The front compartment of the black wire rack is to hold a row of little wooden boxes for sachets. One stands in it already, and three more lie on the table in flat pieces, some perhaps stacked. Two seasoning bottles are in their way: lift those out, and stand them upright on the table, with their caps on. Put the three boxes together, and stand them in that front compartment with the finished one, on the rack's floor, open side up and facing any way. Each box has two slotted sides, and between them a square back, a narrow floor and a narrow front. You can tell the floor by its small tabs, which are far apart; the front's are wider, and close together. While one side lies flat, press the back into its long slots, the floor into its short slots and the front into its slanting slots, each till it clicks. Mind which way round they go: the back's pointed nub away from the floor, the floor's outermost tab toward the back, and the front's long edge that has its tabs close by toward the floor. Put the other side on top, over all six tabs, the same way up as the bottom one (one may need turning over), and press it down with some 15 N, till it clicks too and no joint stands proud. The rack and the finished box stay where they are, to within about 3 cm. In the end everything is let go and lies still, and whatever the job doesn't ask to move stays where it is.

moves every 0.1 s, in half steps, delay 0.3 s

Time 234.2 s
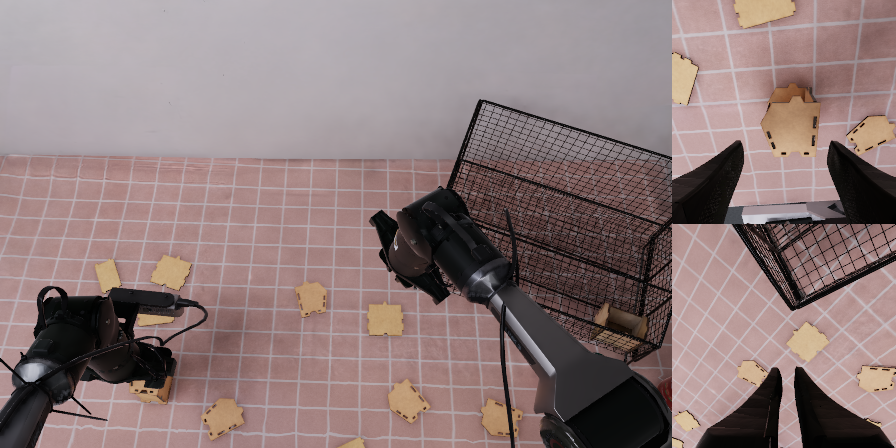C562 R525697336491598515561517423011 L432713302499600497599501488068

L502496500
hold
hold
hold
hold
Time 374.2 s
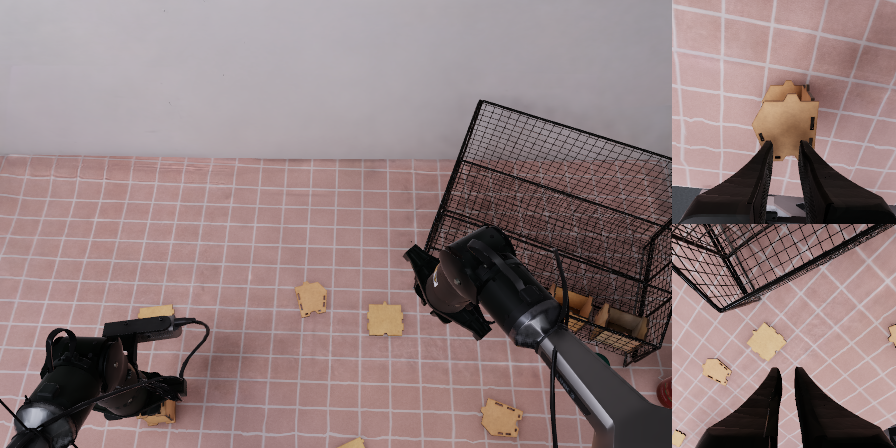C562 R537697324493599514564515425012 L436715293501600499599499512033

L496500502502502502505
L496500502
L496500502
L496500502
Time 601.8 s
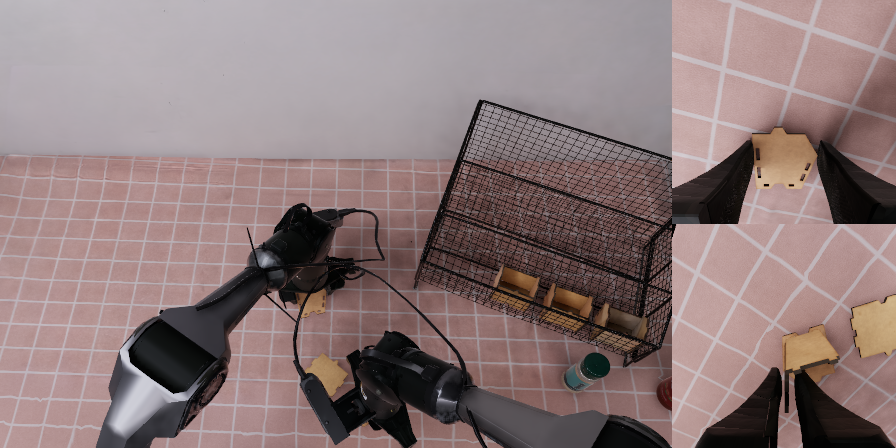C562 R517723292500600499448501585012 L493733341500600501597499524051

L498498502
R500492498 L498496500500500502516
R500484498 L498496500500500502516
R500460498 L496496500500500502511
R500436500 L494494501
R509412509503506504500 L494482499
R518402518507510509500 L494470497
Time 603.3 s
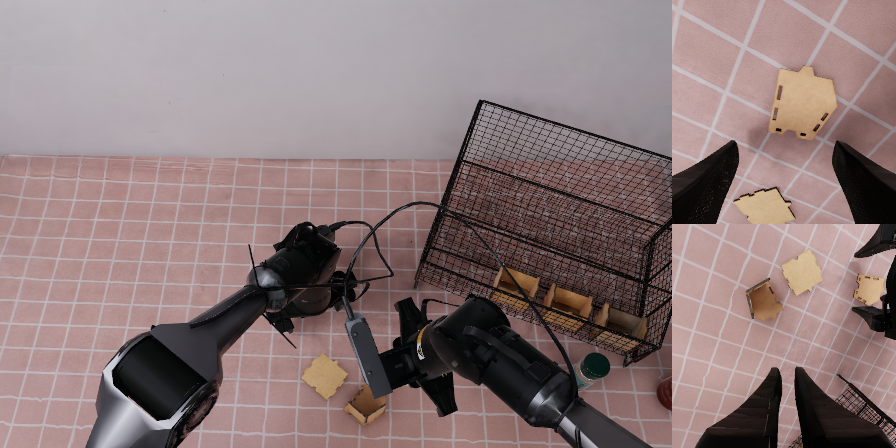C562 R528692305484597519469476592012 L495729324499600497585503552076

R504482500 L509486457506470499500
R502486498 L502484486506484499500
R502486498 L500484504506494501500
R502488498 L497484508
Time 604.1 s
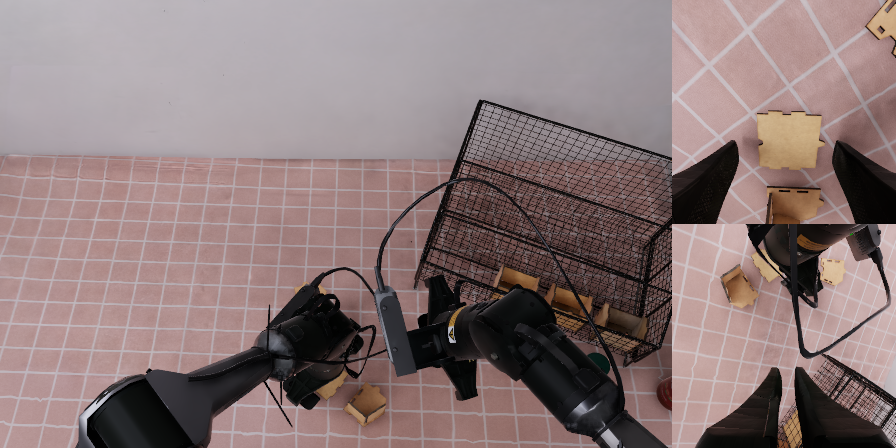C562 R531686308481595526476470592012 L498729306500600498563501577076

L502494504
hold
hold
hold
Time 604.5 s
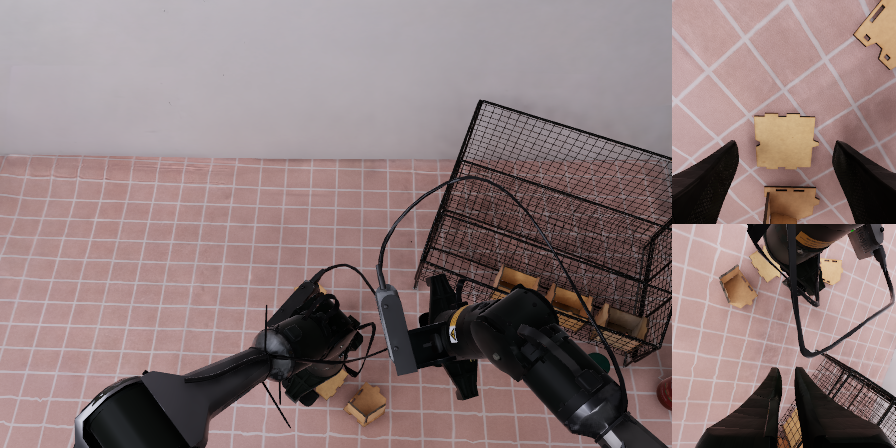C562 R532685308481595526476470592012 L498728308500600500564500577076

hold
hold
L500502498
L502502496498502500500
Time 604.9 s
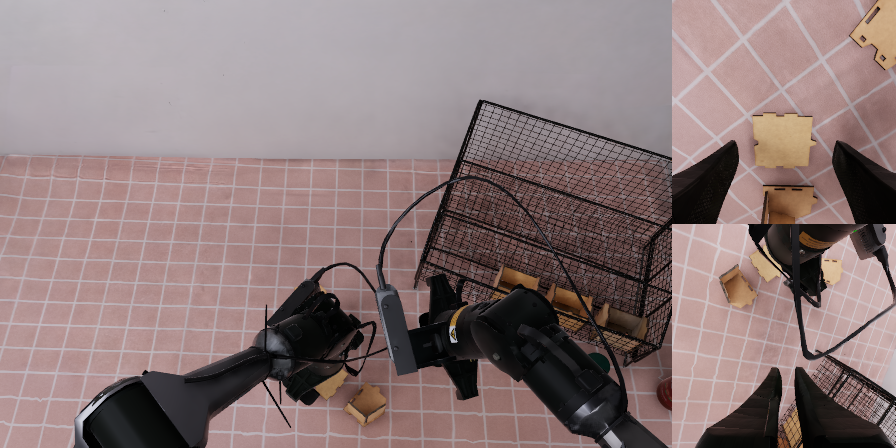C562 R532685308481595526476470592012 L498728308500600501564500577076

L504510497
L506518497
L506526497498502500491
L506534497498502500491
L504534497498502500495
L504530497
L503524494
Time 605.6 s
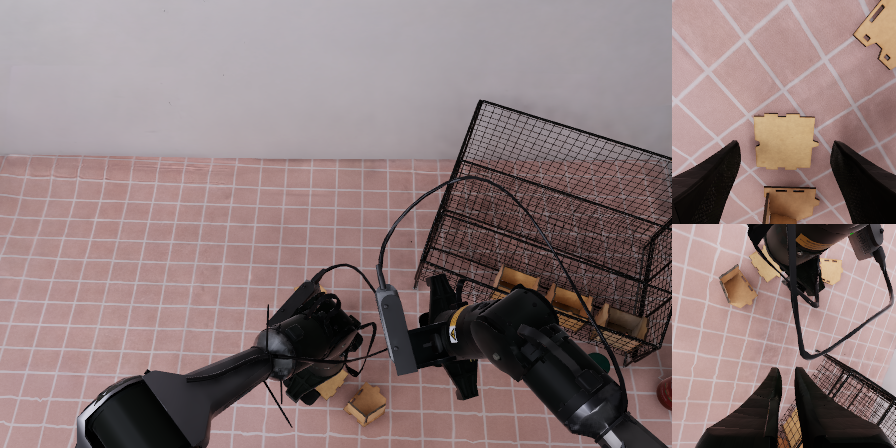C562 R532685308481595526476470592012 L498729308499600500564501577069

L503520494
L501516492
L501516492
L501516494
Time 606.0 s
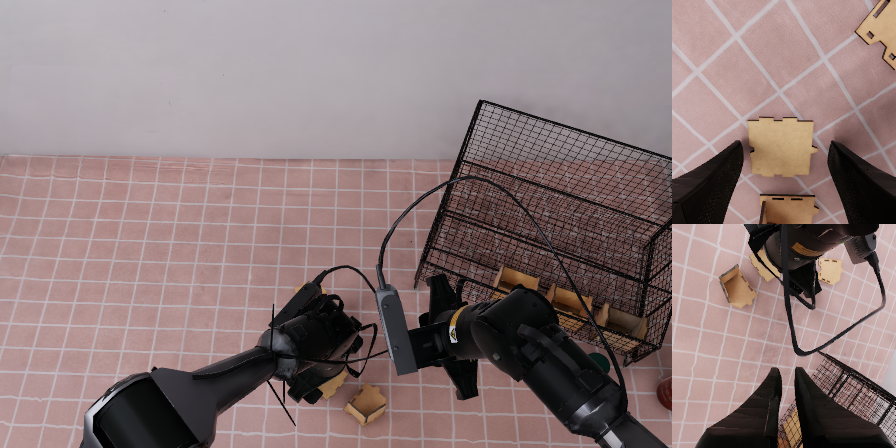C562 R532685308481595526476470592012 L499731308499600500564500577068

L501516494
L501512494
L500508496
L502504498
hold
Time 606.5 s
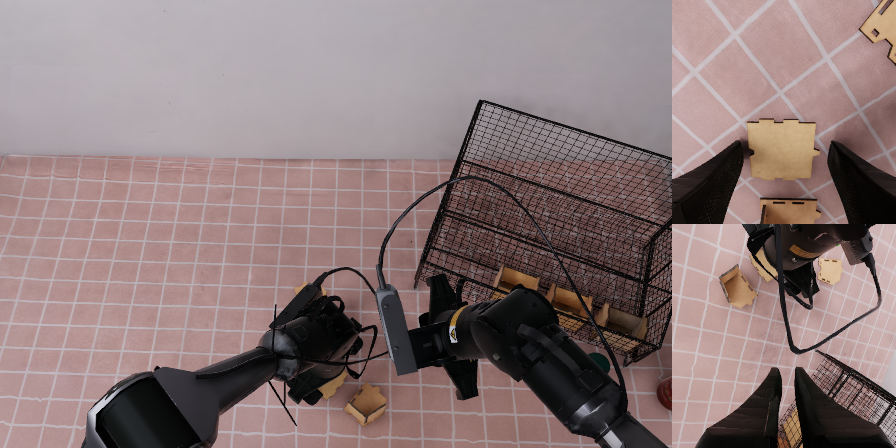C562 R532685308481595526476470592012 L499732308499600500565501576068

hold
L500502498498500500480
L500502498498500500480
L498500498500500500489
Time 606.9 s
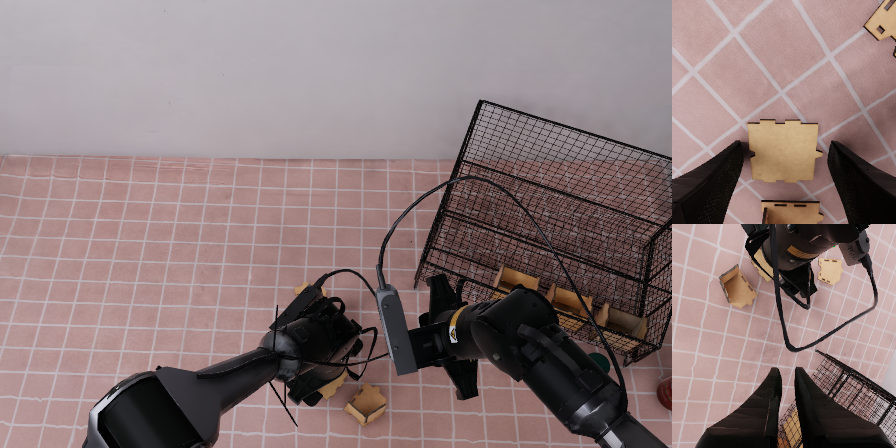C562 R532685308481595526476470592012 L499733307499600500565501576068

L498500500500500500491
L498500500500500500491
L496500498500500502491
hold
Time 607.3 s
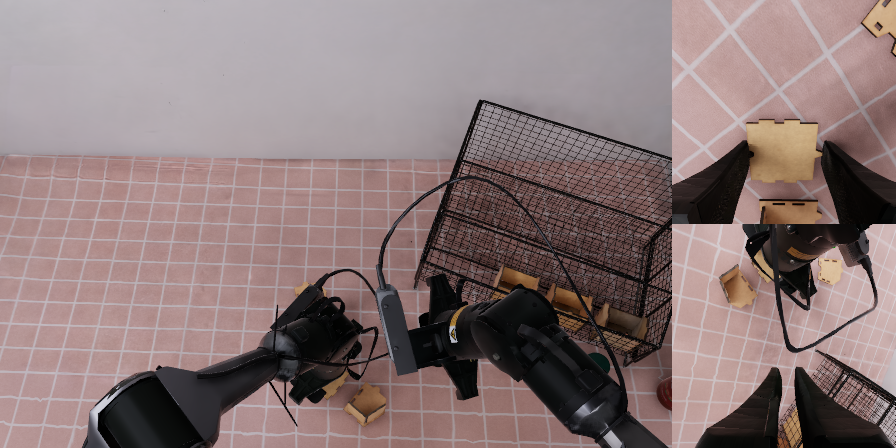C562 R532685308481595526476470592012 L499733308500600500565500576057

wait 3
L498488500
L496474502
L494466501
L494460503
L499464506
L503472508
L505478509
L507482511
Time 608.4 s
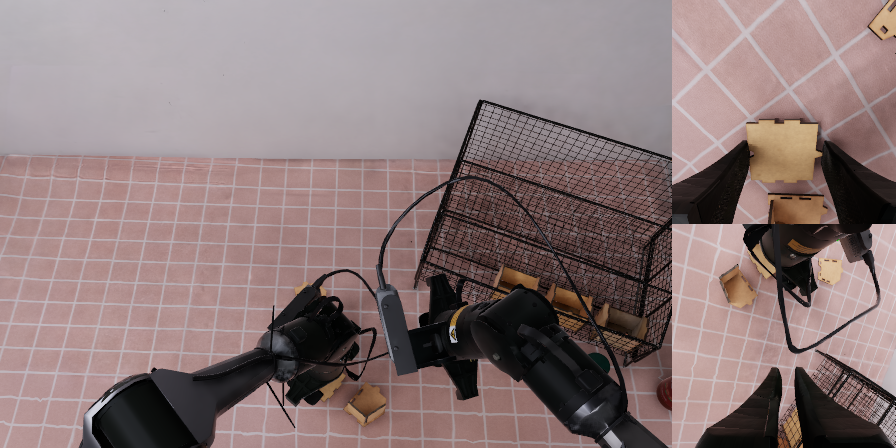C562 R532685308481595526476470592012 L498730306498600498565503576057

L507482511
L505484509
L501490506
L500496504
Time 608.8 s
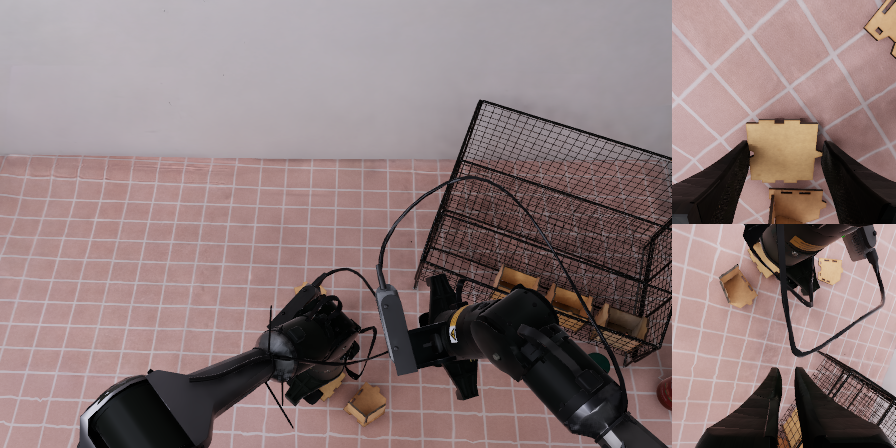C562 R532685308481595526476470592012 L498729307499600499565502576057

hold
hold
hold
R480500496512480499508 L498470500495496487490
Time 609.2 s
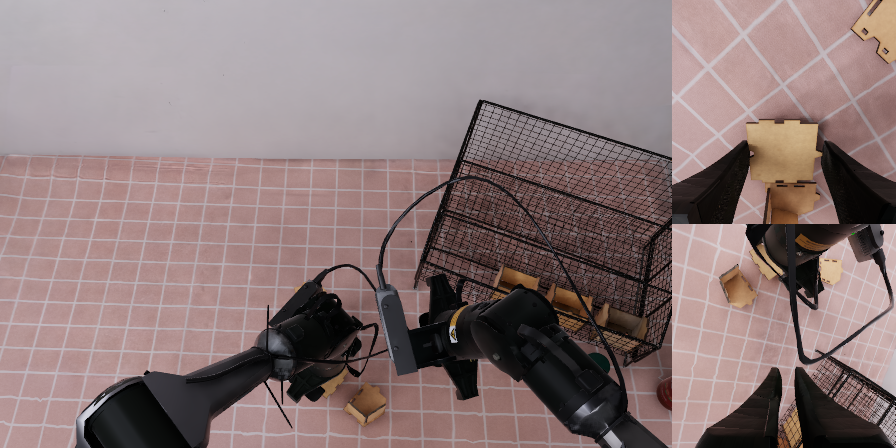C562 R532685308481595526476470592012 L499727307500600500565501576057

R461498491522460499508 L498438500493494475490
R428498483541430497505 L497390494486490448490
R404498476555408497500 L498360486479488427490
R389496472567396496500 L498358480475488404490
R383494472571394497500 L501366478475486388490
R398492476563410496500 L504412482478484399490
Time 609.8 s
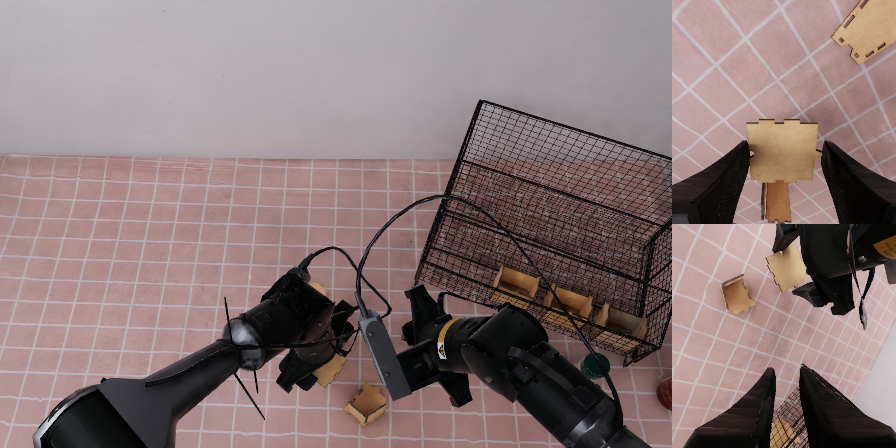C562 R523685305473590534450456575019 L497712309523597496560490579057

R414492479555426499500 L507446491480480413490
R447494488534456500500 L510476497488486446490
R472500495518478500500 L508488497493492473490
R488502501506492499500 L506494499497498490490
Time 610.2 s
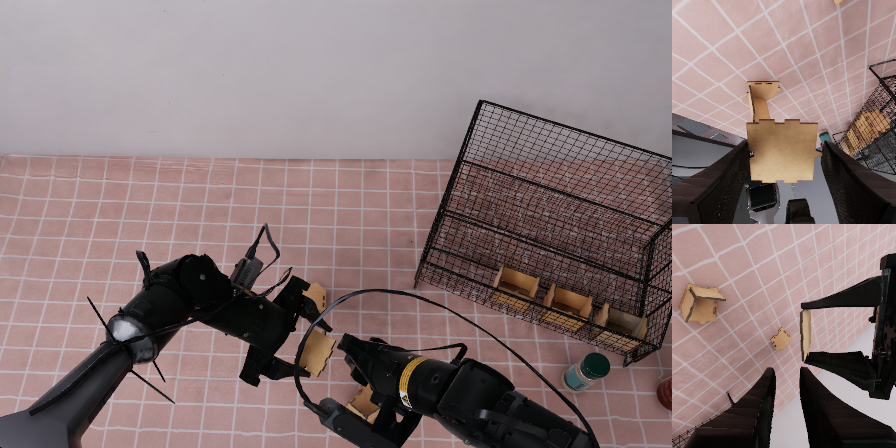C562 R506685300453577543422441521019 L496695307571570490540472587057

R494504501 L504498497
R496506502 L504498497
R496506502 L504500497
R496504502 L502500496
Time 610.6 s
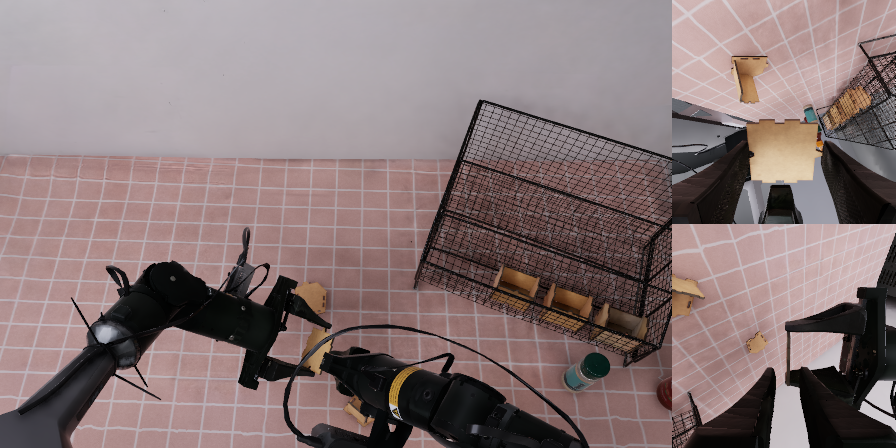C562 R503684300449573545421439509019 L497694307578562490535470589057

R496504500
hold
hold
hold
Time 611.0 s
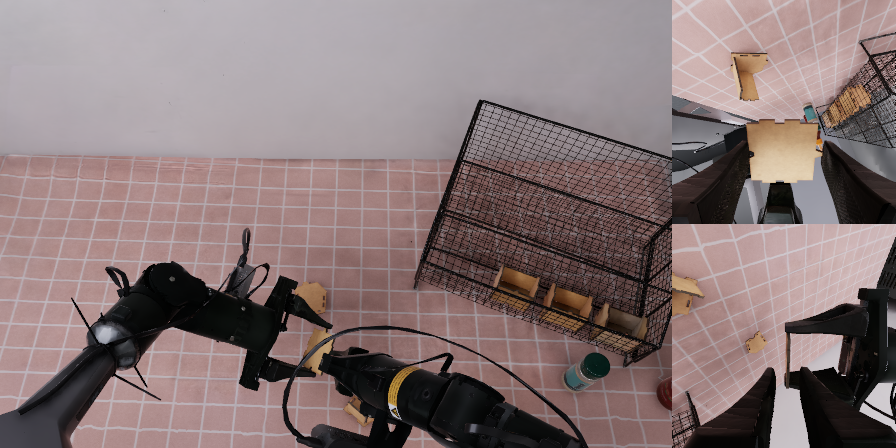C562 R503685300449574544421440508019 L497693306579561490534470589057

hold
R495506505
R491514511
R481526520
R477534525500502500500
R479530524
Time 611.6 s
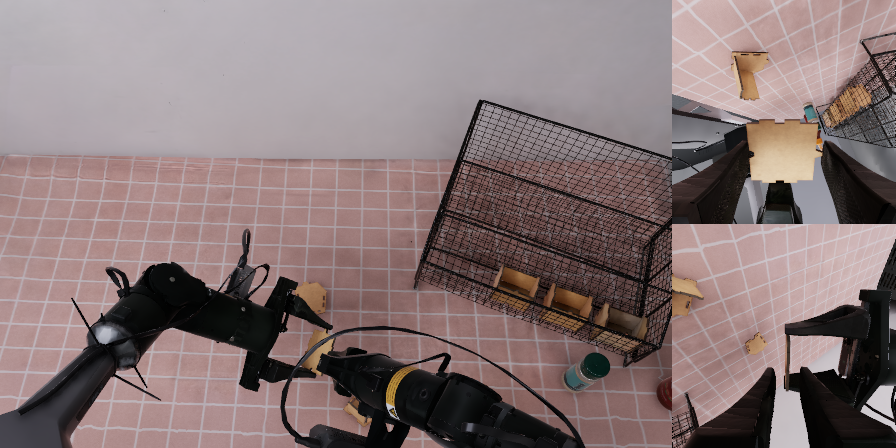C562 R502685300449574544421440508019 L497693306579561490534470589057

R485522520
R494510515
R499500512
R503496508
